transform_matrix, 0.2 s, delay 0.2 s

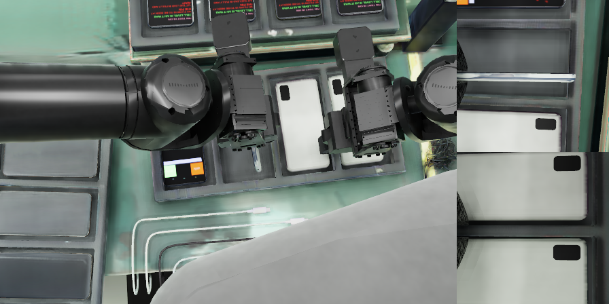R 316 -148 29, 2 0 -100, 4 -100 0, 11. L 329 -7 76, 3 -12 -99, 5 -99 12, 9. Camera 150 46 929, 19 -1 -98, -8 -100 0
right matrix: 0.999 0.044 0.021 0.316 0.044 -0.999 0.004 -0.148 0.021 -0.003 -1.000 0.029; gripper: 0.011
left matrix: 0.998 0.050 0.026 0.329 0.053 -0.992 -0.118 -0.007 0.020 0.119 -0.993 0.076; gripper: 0.009

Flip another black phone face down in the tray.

right matrix: 0.999 0.044 0.020 0.316 0.044 -0.999 0.005 -0.148 0.021 -0.004 -1.000 0.029; gripper: 0.000
left matrix: 0.999 0.048 0.026 0.326 0.053 -0.967 -0.250 -0.020 0.013 0.251 -0.968 0.072; gripper: 0.000
